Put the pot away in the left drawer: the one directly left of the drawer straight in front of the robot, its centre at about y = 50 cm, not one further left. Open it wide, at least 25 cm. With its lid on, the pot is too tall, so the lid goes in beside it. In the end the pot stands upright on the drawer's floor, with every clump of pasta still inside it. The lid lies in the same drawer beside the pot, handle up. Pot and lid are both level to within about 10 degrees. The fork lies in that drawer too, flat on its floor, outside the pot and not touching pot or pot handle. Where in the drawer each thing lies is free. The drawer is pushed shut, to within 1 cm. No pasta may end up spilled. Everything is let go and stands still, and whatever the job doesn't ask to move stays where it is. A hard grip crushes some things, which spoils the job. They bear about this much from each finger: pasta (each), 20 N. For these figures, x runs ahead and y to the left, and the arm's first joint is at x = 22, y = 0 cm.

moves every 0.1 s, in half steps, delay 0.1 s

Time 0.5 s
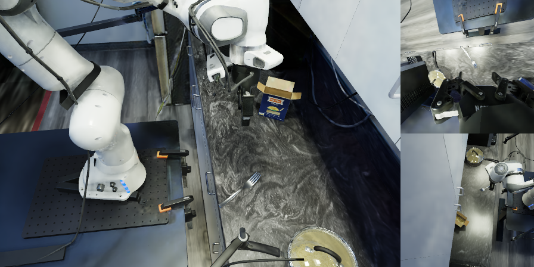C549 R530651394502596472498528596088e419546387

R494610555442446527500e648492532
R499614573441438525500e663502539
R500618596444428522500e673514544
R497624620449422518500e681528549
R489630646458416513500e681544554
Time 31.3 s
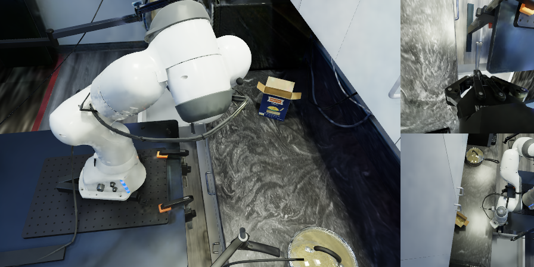C549 R490712459481598505402482489008e497578362

R465528581500490500492
R472524570500492500492
R469528573500492500492
R468530575502492499492
R463536581502492499492
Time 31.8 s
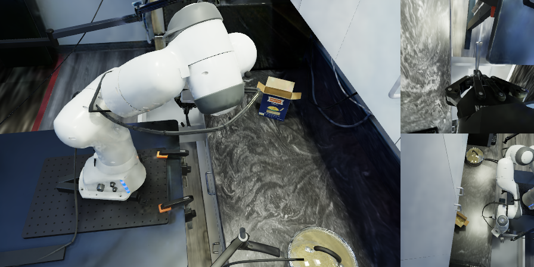C549 R483716471479598504404480481008e504584373

R469532567
R467536567500496500492
R465540568499496498492
R461546576499494498492
R467540563
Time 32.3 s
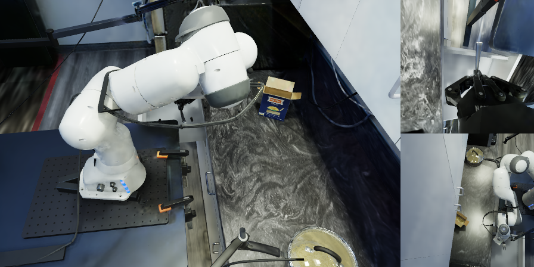C549 R476721483478597503405479475008e509592386

R462546560500496500492
R462554558
R458562560502498499492
R464554549
R460562542
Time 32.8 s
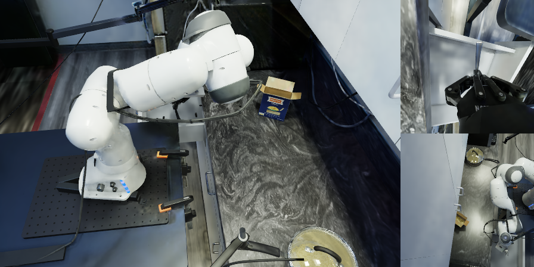C549 R469730493477597501407478471008e511600399

R457568535
R452578532503504497492
R459564528504504499492
R456566520504506499492
R459566515506506498492
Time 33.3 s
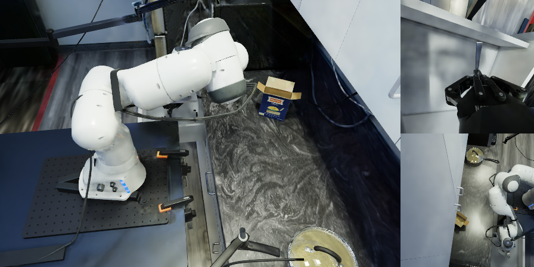C549 R461742496477597499407478470008e511610409

R461566510506506498492
R462560507506506500492
R469544509504504501492
R476534509504504501492
R480528509506504500492
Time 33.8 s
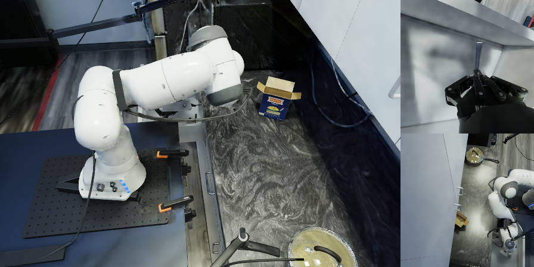C549 R455753495477597499407478470008e511617414

R482524509506506498492
R481522507506506498492
R484514508504504501492
R484512508504504501492
R484512510506504500492
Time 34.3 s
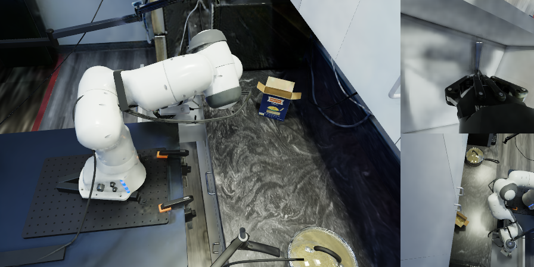C549 R453757494477597499407478470008e511621415

R484512508506504498492
R484512508506504498492
R483512506504504501492
R486508509504504501492
R489504510504504501492
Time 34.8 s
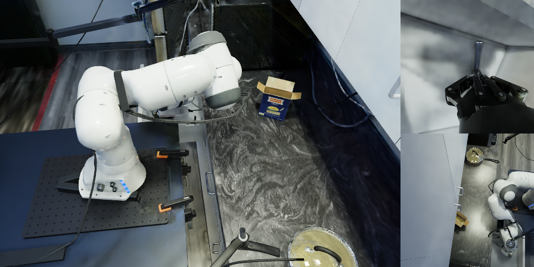C549 R452760494477597499407478470008e510622416

R490504508504504499492
R490504508504504499492
R490504508504504499492
R490504508504504499492
R492502507
R493502505
hold
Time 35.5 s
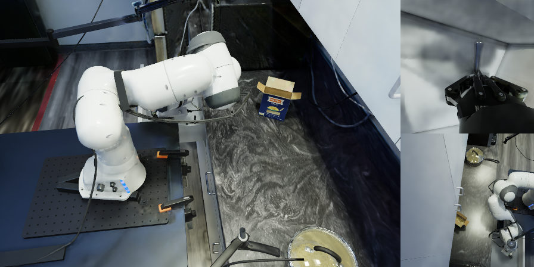C549 R451760495478598501407479471008e510623417

hold
hold
hold
hold
R502500499500500500518
R502498499500500500518
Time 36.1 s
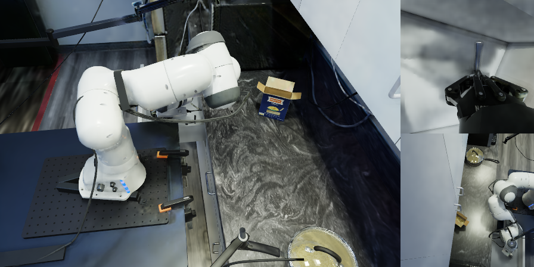C549 R451760495478598502406479472008e510623417

R506482498500500500518
R509464497500498500509
R534426481494490496500
R555386465487484494500
R581362441479474488524
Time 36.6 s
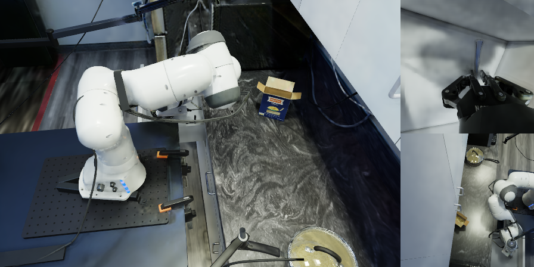C549 R452757496478597502407479471026e510621416

R568386440481476488524
R572390423476470485521
R576396409470464483512
R589390400466460482500
R600382394465456479500
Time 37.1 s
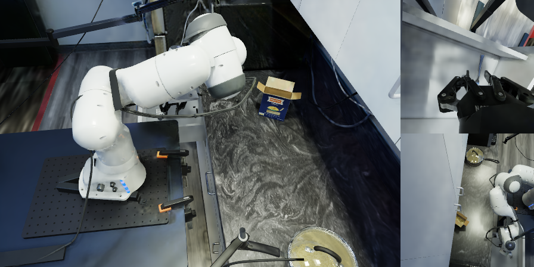C549 R466740490487598488410483460050e510605409

R573408412473468484500
R571408408472466482500
R572406398472464480500
R583394387468460477500
R588384379468458475500
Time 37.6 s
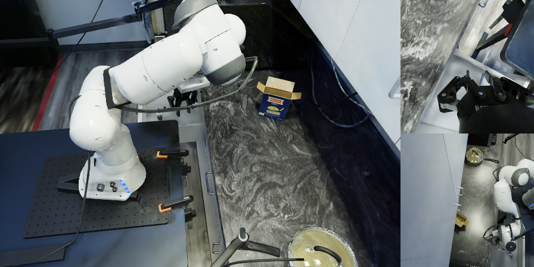C549 R482726478503596473417487445050e506590404

R563408399474470482500
R562406395474470482500
R564404388473466478500
R575392377470462475500
R557414399475470479500
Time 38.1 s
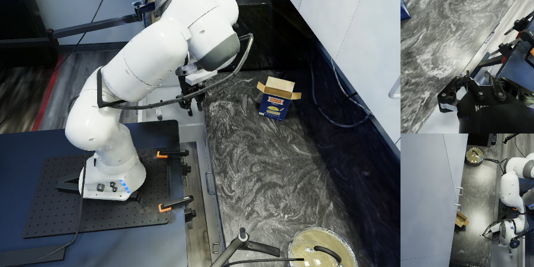C549 R496711465522591464427490432050e498576397

R563412392476470475500
R567408386475466471500
R579396376473462467500
R559418394478470474500
R562420388475470473500
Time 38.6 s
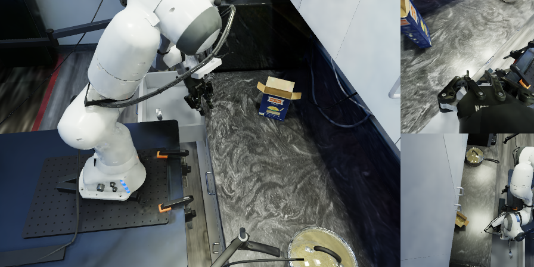C549 R508696451542583462439494421050e485561389

R540448416481478481500
R524468436483484487500
R510486456487490494500
R502494471489492498500
R501494478491494499500
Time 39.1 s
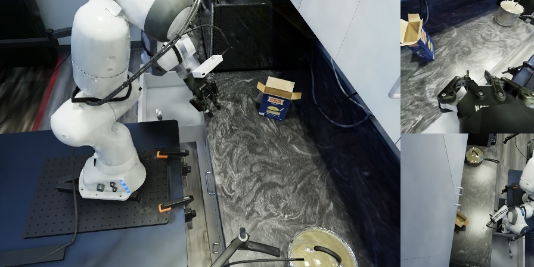C549 R515688441553575461445495416050e472553384

R501496480492496501500
R500498483494498500500
R500498487
R497498492
hold
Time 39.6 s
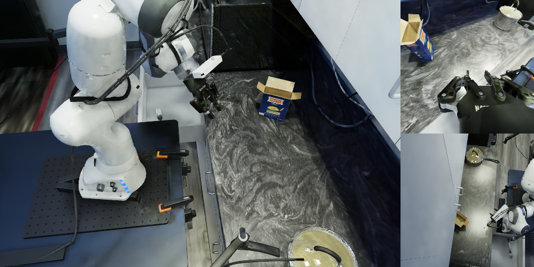C549 R515688439555574460448493415050e469552384

hold
R496502501
hold
hold
hold
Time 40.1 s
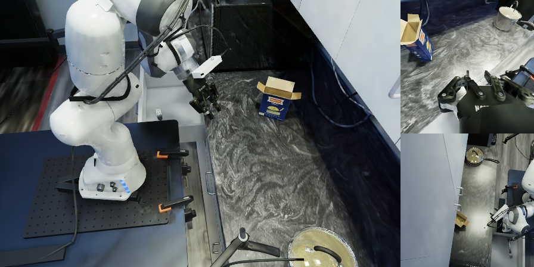C549 R515688439554573460447492415050e469551384

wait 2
R511500500e505502496
R537498491499500504500e506504487
R575496473499502509500e509506473
R621492446500502511500e512508457
R666490411498502513500e514510440
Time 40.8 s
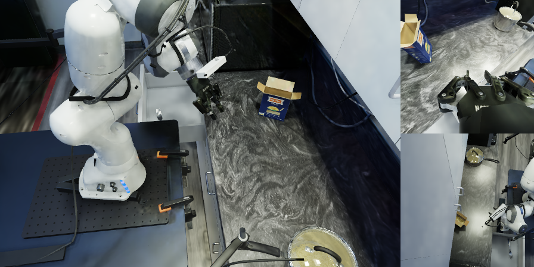C549 R520687437552574458447490416050e469552383

R697486367498502513500e513512423
R712482322497500514500e509516412
R652486360497498510500e507512432
R645484329495498508500e501514427
R635480290492496507500e494516424
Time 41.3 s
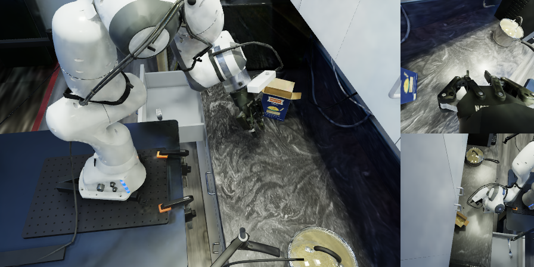C549 R553684410544577454445483418050e469553371

R638474227486496509500e485516412
R597484284492496507500e487514428
R574484263491496510500e482516426
R550484255487496511500e477516430
R532480229483496512500e472516429
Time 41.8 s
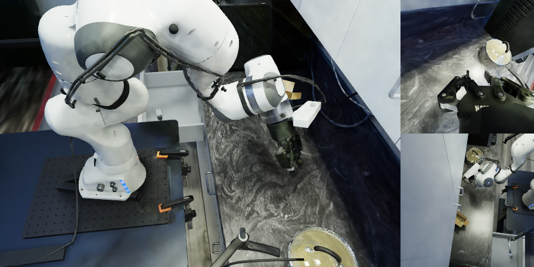C549 R574678365540576449446474420050e466554360

R512482232483496512500e469516431
R494490277487496511500e469516439
R488500354490496508500e479514452
R492510431496494506500e490512467
R498516482499494503500
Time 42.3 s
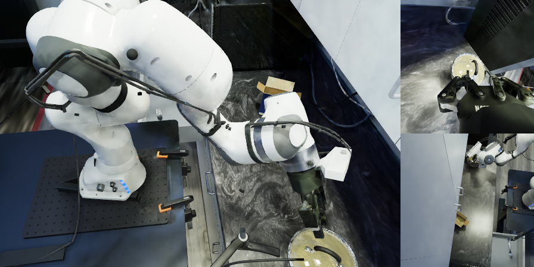C549 R576673320535573441448463424050e460555352

R501518502
R499518504
R499518504
R499518503
R497518503
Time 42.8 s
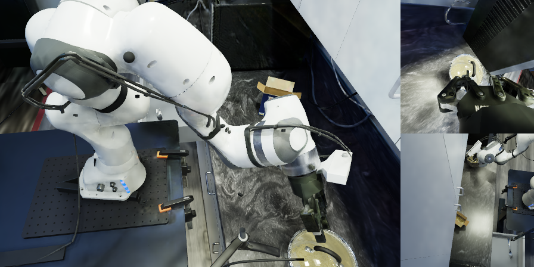C549 R576673319535572441449462423050e460556351

R497516503
R496512501
R495506498
R495502498
R497498497
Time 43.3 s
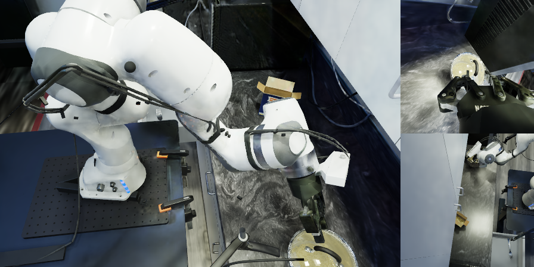C549 R576675320536573442451462422050e460557349

R497496497
R497496497
R497496497
R497496499
R497496499
R497496499
hold
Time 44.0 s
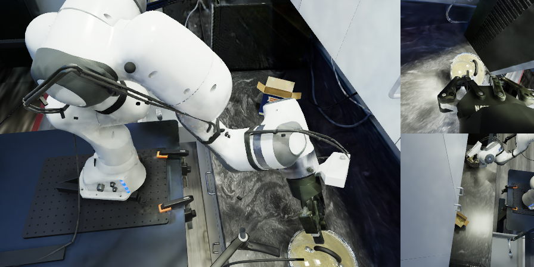C549 R576675319535573442450462422050e460557348

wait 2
R505502490501496508500
R512508479501490515500
R519524470504490516500
R525538463505492513500
R532554465508496510500
R537564467507496508500
R537562474506496506500
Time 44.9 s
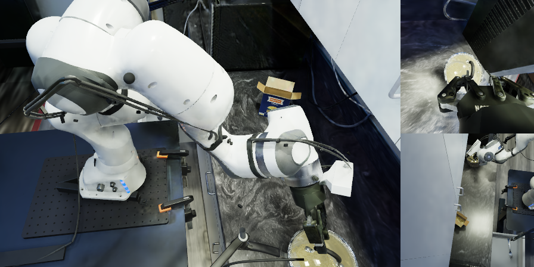C549 R576677313533574441454458422050e461559345

R535556479506494504500
R530544489506494504460
R525532493506496504460
R520522497503496503460
R519518500503496503462
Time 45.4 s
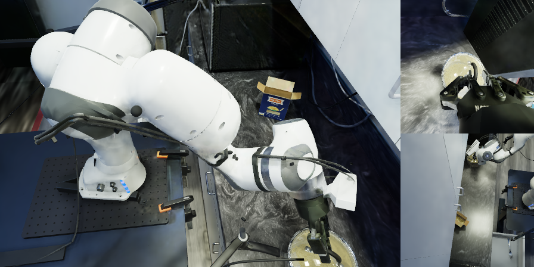C549 R579683310533575442454459421033e464565339

R517516500503496503472
R515516499503496503481
R512514498503496503486
R508514499503498503486
R505504502503498503486
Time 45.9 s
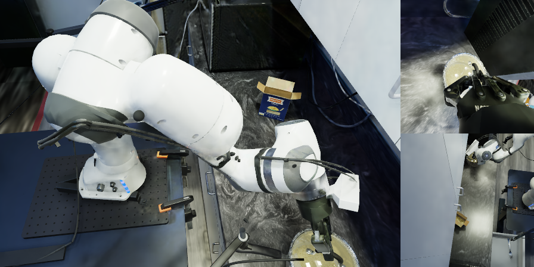C549 R581683310533575443455459420014e465566338

R500492506
R497466516
R496440525
R504414545502498499490
R507392561497496497490
